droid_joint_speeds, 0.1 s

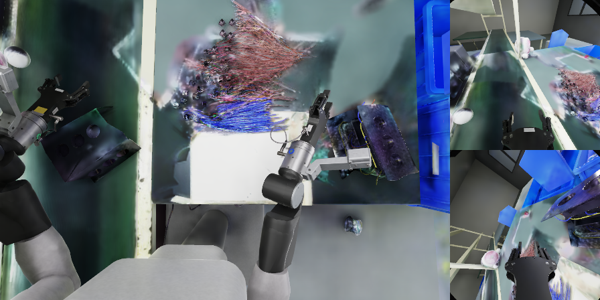R joints -26 -10 4 -122 51 -6 -30, 420 -332 164, 85 -45 -29, -46 -35 -82, 38. L joints 7 19 -19 -117 3 53 -42, 469 317 178, 79 -21 -58, -28 -96 -2, 70. Camera 255 -118 848, 6 6 -100, 1 -100 -6

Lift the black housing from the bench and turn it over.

[0.07, -0.06, -0.05, -0.03, 0.37, -0.59, -0.27, 0.47, 0.00, 0.00, 0.00, 0.00, 0.00, 0.00, 0.00, 0.00]
